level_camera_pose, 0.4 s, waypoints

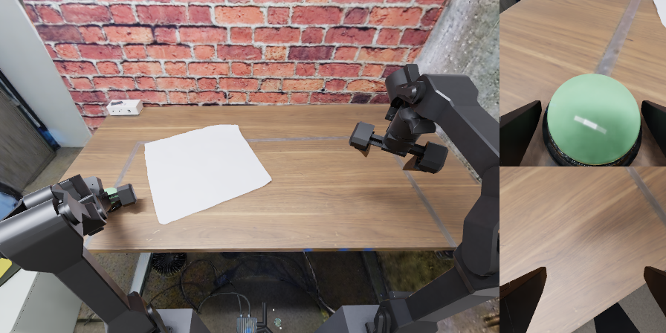R 337 424 419, 21 93 30, 84 -1 -54, 86. L -467 614 450, -32 59 74, 92 0 40, 86. Camera 642, -1 73 69, 100 1 0
R584606355521593530584499446086 L383654362468559574592500540086

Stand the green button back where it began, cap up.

L383654362468559574592500540081
